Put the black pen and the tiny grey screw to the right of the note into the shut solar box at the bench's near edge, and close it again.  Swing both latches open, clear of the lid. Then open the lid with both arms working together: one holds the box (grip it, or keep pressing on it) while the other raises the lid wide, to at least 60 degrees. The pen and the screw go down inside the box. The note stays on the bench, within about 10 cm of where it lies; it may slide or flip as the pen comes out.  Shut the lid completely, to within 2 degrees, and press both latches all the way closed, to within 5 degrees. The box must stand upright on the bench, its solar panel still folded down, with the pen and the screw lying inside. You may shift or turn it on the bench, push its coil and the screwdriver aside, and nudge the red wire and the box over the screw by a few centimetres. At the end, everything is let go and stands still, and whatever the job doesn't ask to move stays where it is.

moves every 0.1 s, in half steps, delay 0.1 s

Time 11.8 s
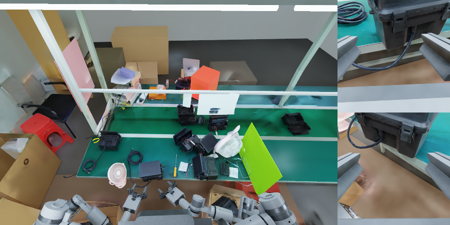C547 R486830370447555564577500564076e608781303 L445832372524538589597500475075e365766324

R489510515500500500460 L498506510504500499488
R488512519499500499460 L497508511504500499491
R488510519499500499460 L497508511
R488510519500500500474 L498506513504500499500
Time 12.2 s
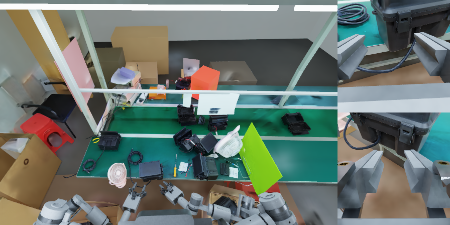C547 R484831374447555564577500564020e606780305 L444833375523535591597500475060e365766324

R487510518500500500489 L498506513
R487510518 L497508511504500499500
R488510519 L497506511
R492508518 L498506513503500500500
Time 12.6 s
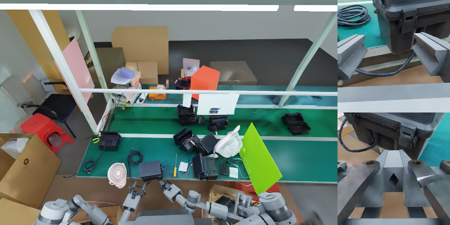C547 R482834378447555564577499564000e603780308 L443834377524532592597500475060e365766324

R494504517 L498506513
R496502517 L498506513
R496502517 L498504513
R496502517 L498504513
